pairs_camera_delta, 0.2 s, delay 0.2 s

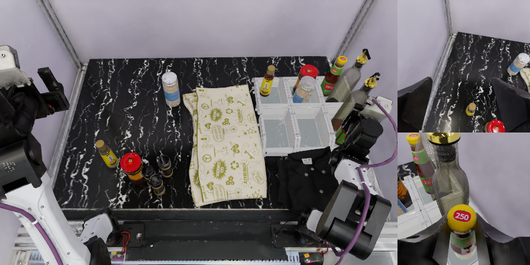R 522 -60 912, 49 -70 51, 87 41 -28, 32. L -361 -97 637, -20 -72 66, 98 -20 8, 86. Camera 953, -2 -51 -86

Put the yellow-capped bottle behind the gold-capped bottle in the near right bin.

R: position x=-1 y=+2 z=+2 rotation rx=+0.0 ry=-0.5 rz=+0.3 grip=-32 | L: position x=+0 y=+0 z=+0 rotation rx=+0.0 ry=+0.0 rz=+0.1
